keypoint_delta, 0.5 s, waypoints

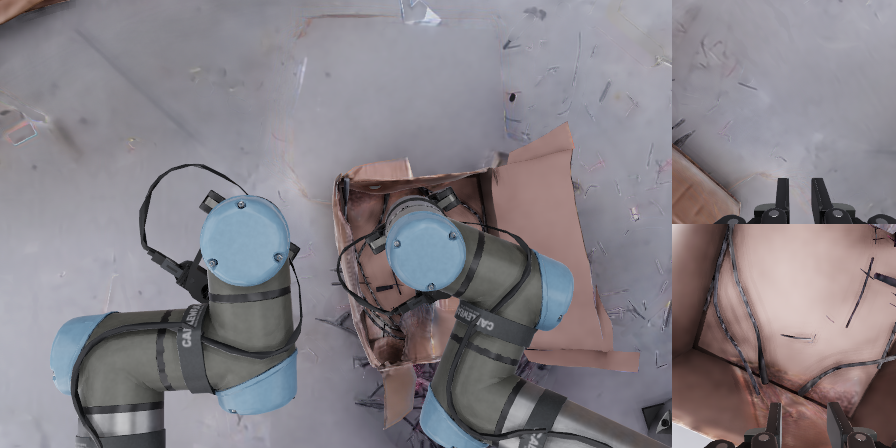R 32 909 29, -2 99 13, -85 6 -52, 33. L -185 810 10, -23 97 4, -81 -21 55, 18. Camera 1062, -8 100 2, 100 8 0

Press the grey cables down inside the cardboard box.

R527511523363489465375430500 L500500500496499503503501498
